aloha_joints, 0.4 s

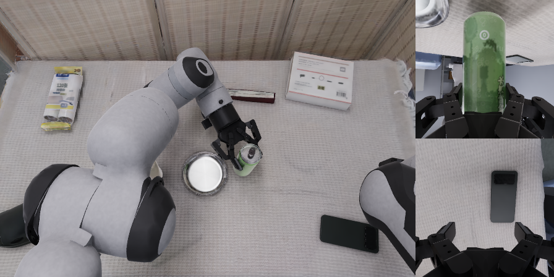R joints -23 -18 4 -155 2 137 36, 368 -379 183, 0 0 -100, -98 21 0, 85. L joints -17 59 1 -67 -48 72 -84, 490 -99 113, -80 -49 -34, 53 -85 -1, 54. Camera 226 -1 861, 40 1 -92, 0 -100 -1
[-0.295, 1.037, 0.012, -1.167, -0.832, 1.258, -1.474, 0.64, -0.406, -0.320, 0.073, -2.709, 0.037, 2.391, 0.636, 1.00]

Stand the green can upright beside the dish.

[-0.272, 1.098, -0.022, -1.122, -0.879, 1.219, -1.489, 0.17, -0.406, -0.320, 0.073, -2.709, 0.037, 2.391, 0.636, 1.00]
